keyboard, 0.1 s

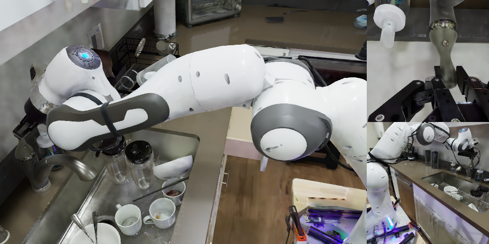R -430 525 595, -67 72 15, -22 0 -98, 25. Camera 764, 0 64 77, 100 0 0

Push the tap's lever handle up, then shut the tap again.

> d11 f3 s3 x25
